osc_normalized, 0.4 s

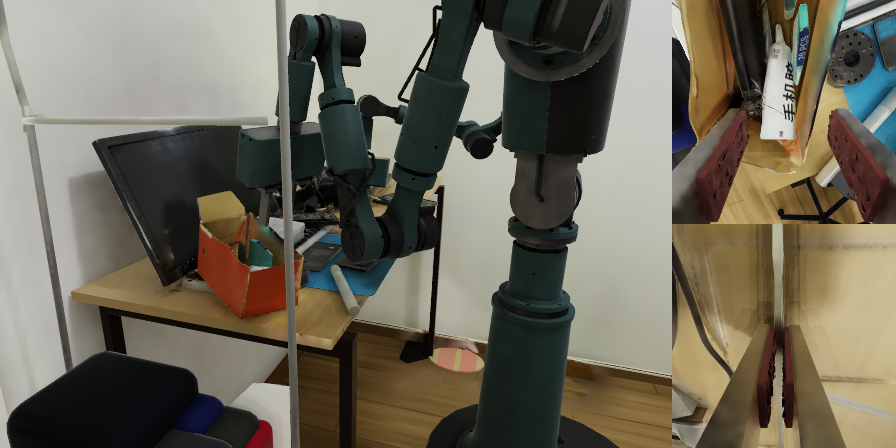R 506 -199 21, 4 8 -100, -96 -27 -6, 3. L 363 369 164, 26 -6 -96, -20 -98 0, 38. Camera -93 964 381, 48 -83 -30, -87 -50 0

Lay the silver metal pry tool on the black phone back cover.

[-0.321, 0.343, 0.272, 0.029, -0.077, 0.081, 1.00, 0.000, 0.000, 0.000, 0.000, 0.000, 0.000, 0.12]
